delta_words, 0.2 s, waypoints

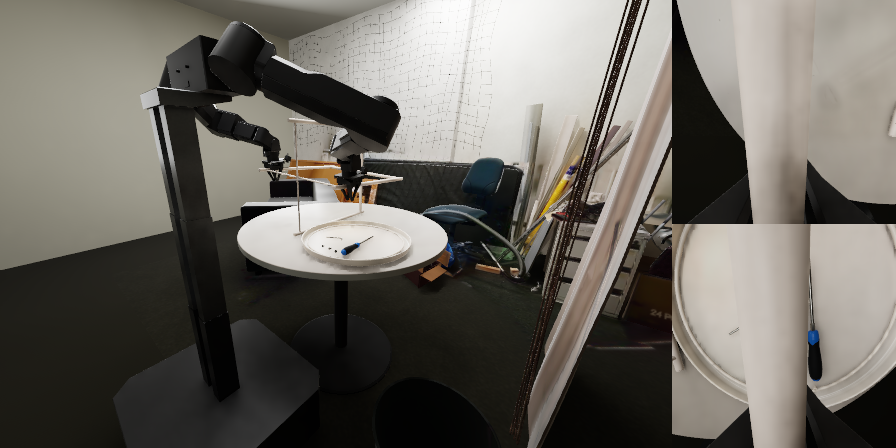R 54 215 983, 5 99 9, 74 2 -67, 20. L -303 187 1291, 3 100 8, 75 3 -66, 24. Camera 409, 0 31 95, 100 0 0

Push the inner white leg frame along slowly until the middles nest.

R left 9 down 14 near 20 tipnear 5 tipleft 1 close 1 L left 20 down 38 near 6 tipnear 2 ccw 1 tipleft 2 open 1
